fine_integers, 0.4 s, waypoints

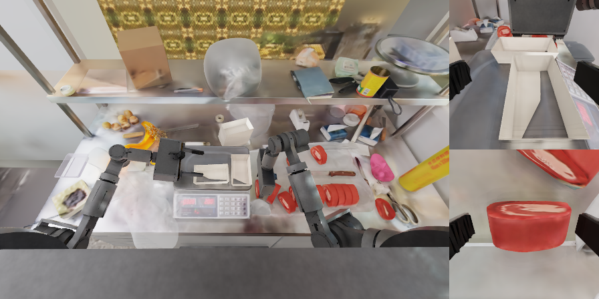R 435 -161 58, 0 0 -100, -100 3 0, 95. L 470 95 188, 3 -95 -31, -100 -4 0, 96. Base. Camera 62 1 851, 58 0 -81, -1 -100 0
43547,-16081,5806,-21923,22493,34,9515,47011,9530,18824,14684,-14210,10661,9566,0,0,0

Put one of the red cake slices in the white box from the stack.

43553,-16116,5762,-21923,22493,34,9570,47214,9783,19033,14716,-14205,10660,9562,-4,0,3
